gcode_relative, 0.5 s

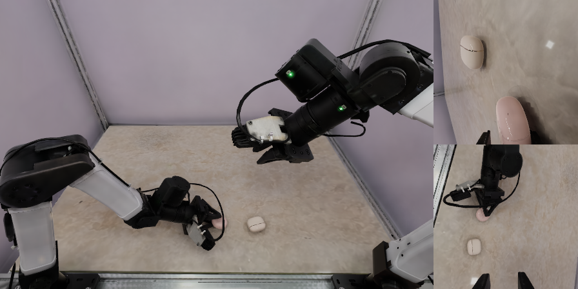R 156 -100 337, 25 52 -82, 90 20 40, 23. L 192 3 28, 18 -80 -57, -29 51 -81, 31. Camera -179 -11 642, 77 1 -64, 1 -100 -1

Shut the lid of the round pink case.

T1 G91 G1 X0.0 Y0.0 Z0.0 A0.0 B0.0 C0.0 S22.3
T2 G91 G1 X-9.4 Y32.9 Z28.4 A0.0 B0.0 C0.0 S30.4
